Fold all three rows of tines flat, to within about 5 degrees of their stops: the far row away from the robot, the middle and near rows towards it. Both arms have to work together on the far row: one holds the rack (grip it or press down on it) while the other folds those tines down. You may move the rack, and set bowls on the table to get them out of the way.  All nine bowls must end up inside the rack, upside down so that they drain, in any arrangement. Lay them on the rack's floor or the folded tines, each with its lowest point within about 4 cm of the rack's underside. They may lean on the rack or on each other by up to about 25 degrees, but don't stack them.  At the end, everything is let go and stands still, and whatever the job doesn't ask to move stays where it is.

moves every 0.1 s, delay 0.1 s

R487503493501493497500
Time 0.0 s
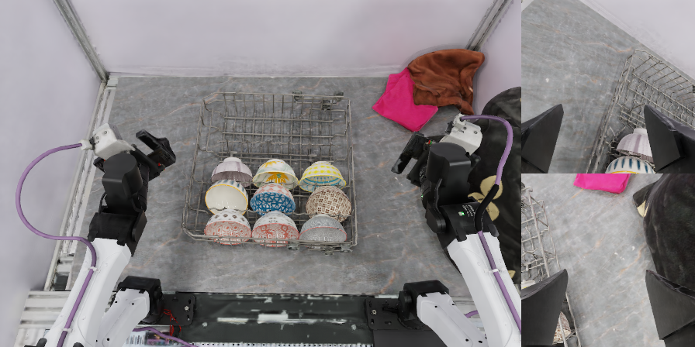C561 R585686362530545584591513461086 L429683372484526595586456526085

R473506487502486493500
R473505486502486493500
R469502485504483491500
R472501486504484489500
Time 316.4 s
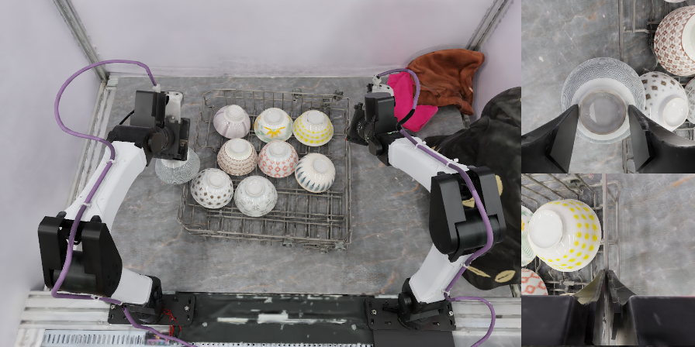C561 R555717405492564577596526488006 L441703383507580559599502485052

L537463495513510496490
L537462494513510496490
L538464493512510495490
L545467490511512495490
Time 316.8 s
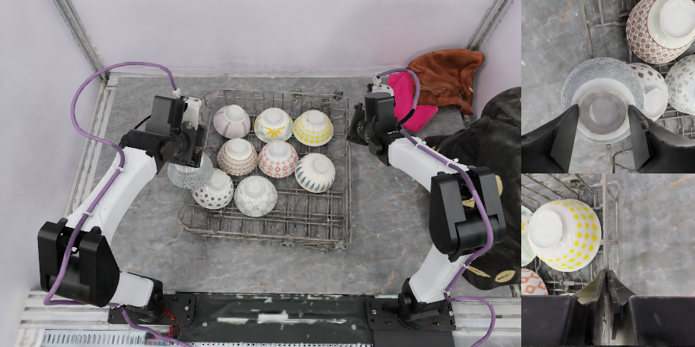C561 R555717405492564577596526488006 L452702379513580559596504473052

L537467493511509494490
L536465494512508493490
L538464494512508493490
L544464491511509493490
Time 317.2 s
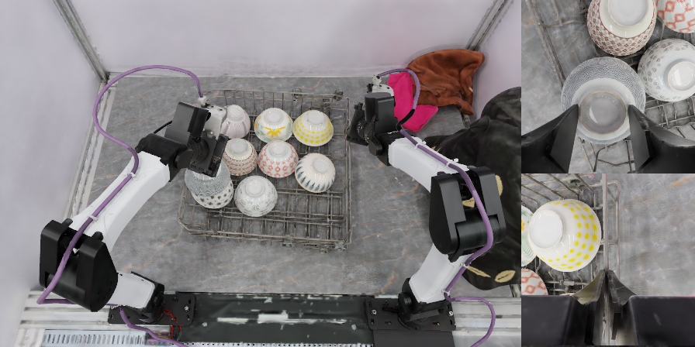C561 R555717405492564577596526488006 L464703373520581556592504460052

L539464494511508492490
L539463495511508491490
L539462497511507491490
L546461495511509491490
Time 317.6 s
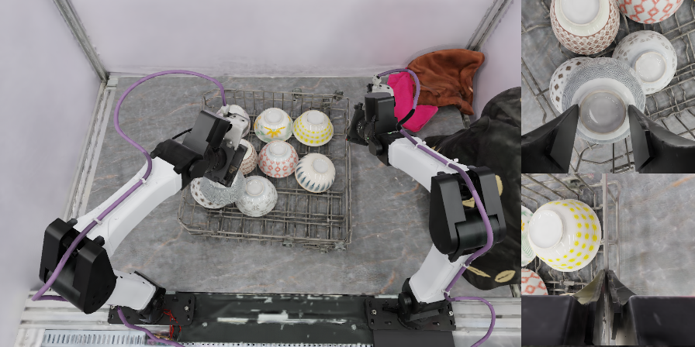C561 R555717405492564577596526488006 L474703367526581552586505449052

L543461497511508491490
L545461499510508490490
L546460501510508489490
L551458499510509489490
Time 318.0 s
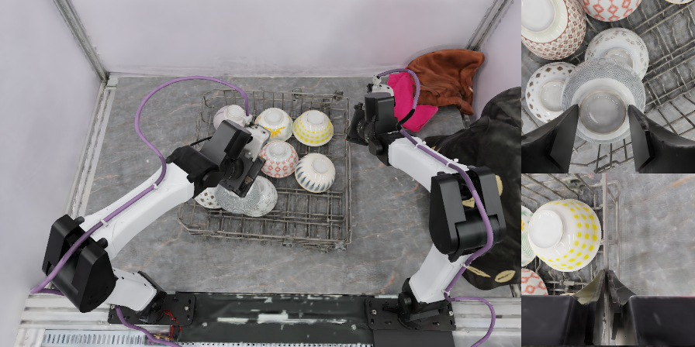C561 R555717405492564577596526488006 L485703361532581549579505439052

L546458501510508489490
L547458500510508488490
L548458500509508488490
L554458496509509488490
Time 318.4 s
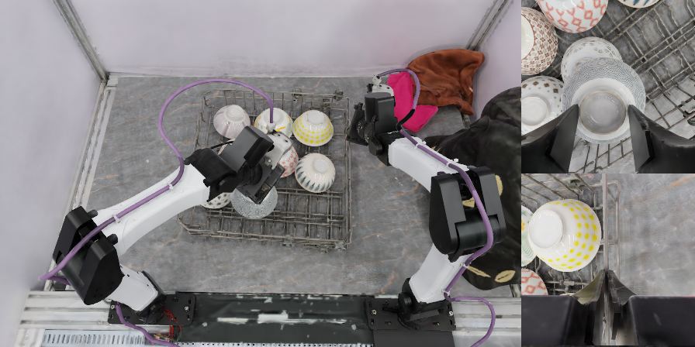C561 R555717405492564577596526488006 L496703357537581545572505431052

L549458498508508488490
L548464497508509487490
L544468499508509487490
L545471499507510487490
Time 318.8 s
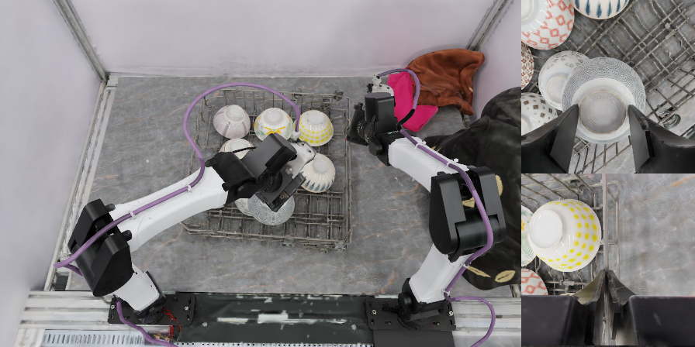C561 R555717405492564577596526488006 L506703352541582540564506423052

L546469501508510486490
L541468505508509485490
L536467509509506484490
L531467511509505483490
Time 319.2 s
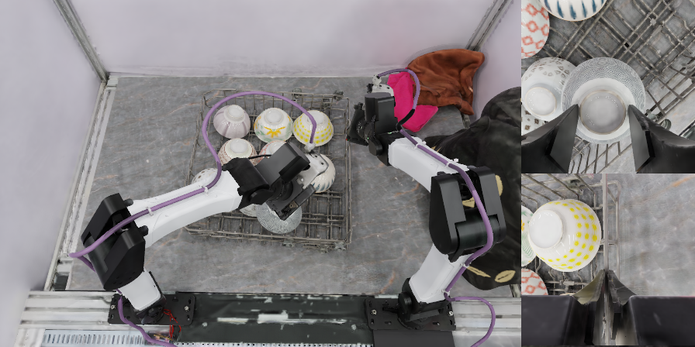C561 R555717405492564577596526488006 L512708349542584535558505419052

L529469510509504484490
L527472508508504485490
L524477506507504487490
L522479505506504487490
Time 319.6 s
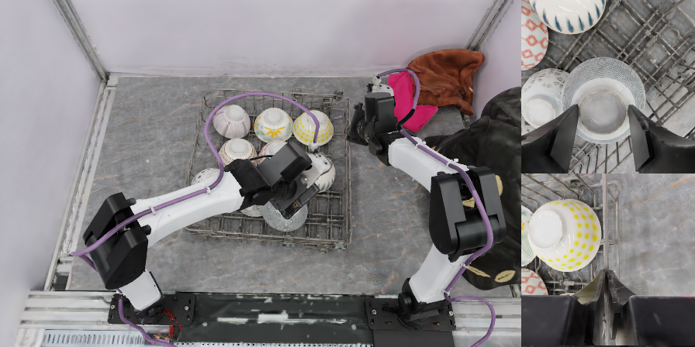C561 R555717405492564577596526488006 L515708350545581536556505418052

L522479505506504487490
L522476506506504487490
L522473507507503487490
L522470507507503487490
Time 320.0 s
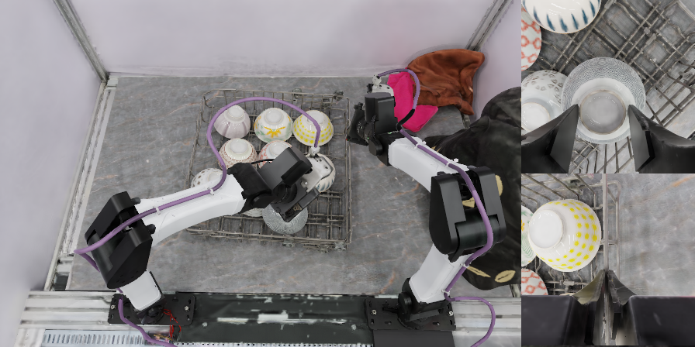C561 R555717405492564577596526488006 L515711349546582535555505417052

L521469507506502487490
L520469507506502487490
L519469507506502488490
L518470507506502488490
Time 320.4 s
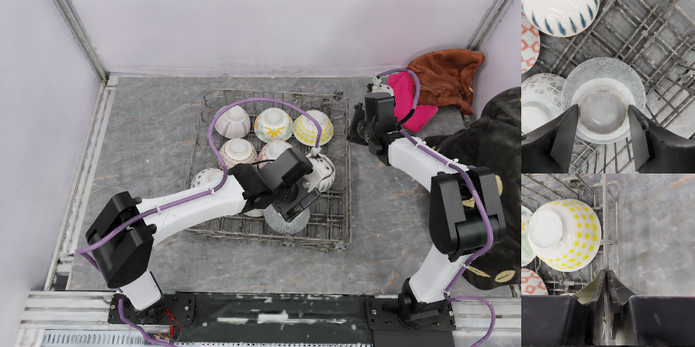C561 R555717405492564577596526488006 L517711349547581535554505416052

L515472506505501490490
L512474505505501491490
L508477504504501493490
L506481503503500495490
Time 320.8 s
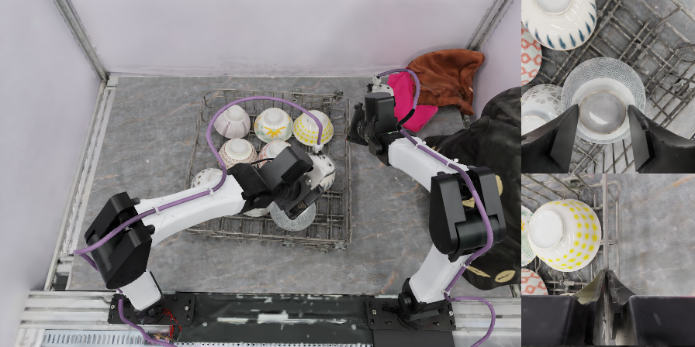C561 R555717405492564577596526488006 L520708350553577537554504416052

L503489502502500498490
L500498501
L498505500
L497507499
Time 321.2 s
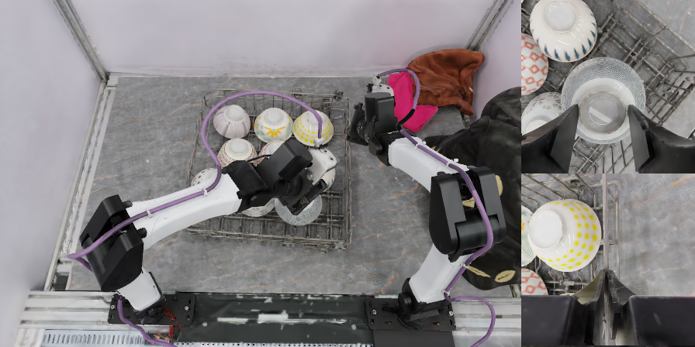C561 R555717405492564577596526488006 L522702351557573539553503415052

L497507499
L497506499
L497506500
L497506500
L497506500
L497506500
L498506499
L498505500
L499505500
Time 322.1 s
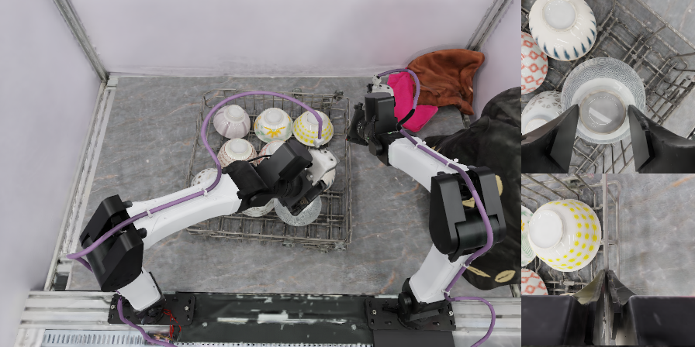C561 R555717405492564577596526488006 L521703351556573538553503415052

L499505500
L499504500
L499503500
L499502500
hold
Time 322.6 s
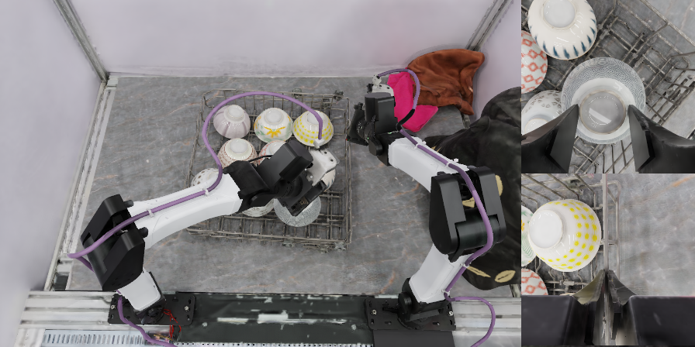C561 R555717405492564577596526488006 L521703351556574538553504415052

hold
R500500500500500500528 L499513500499500501490
R499501500500500500528 L498524500499500503490
R499500499500500500524 L498533497499500503490
R499502495 L498537495
R503490488497498499500 L500534492
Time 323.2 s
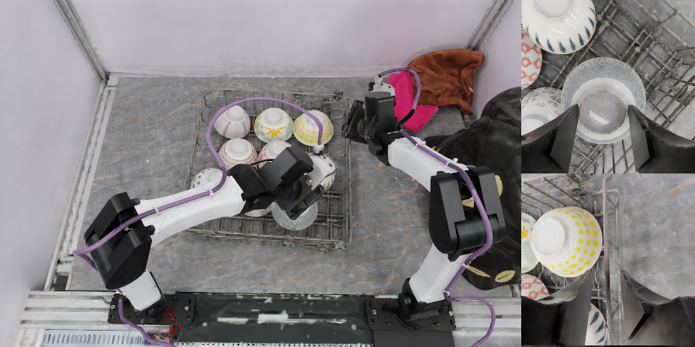C561 R555716407493562579595527487032 L520710350553577537553504415052

R506478482497498499500 L504529491
R512468474497498499540 L507522494502500496490
R515457468498497499540 L508518497502499496490
R519454466499497499540 L508514500502498495490
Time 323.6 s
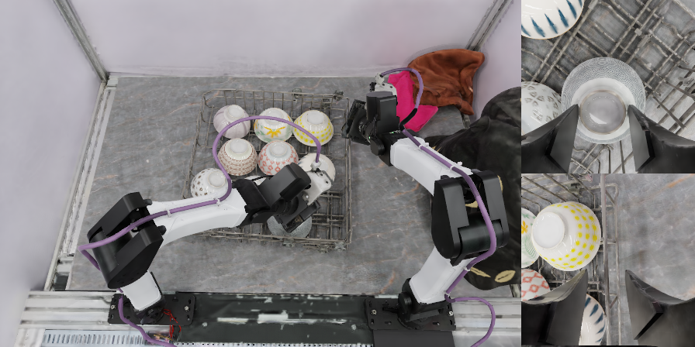C561 R556713404494563578595526486056 L518721346551578535551505414052

R523461462498497499515 L506509501502498495490
R524471459496495499511 L505508501501498496490
R524478457494494499500 L502509500
R518488461493494498500 L500509500
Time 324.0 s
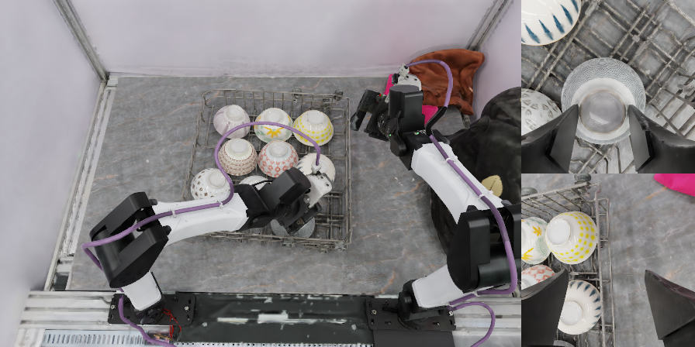C561 R564698397496558581595528484085 L520722346554576537552505415052

R516488461493493498500 L499509500
R515488460493493498500 L498509499
R517486459493493499500 L498509499
R514488464494494499500 L498509499499499501522
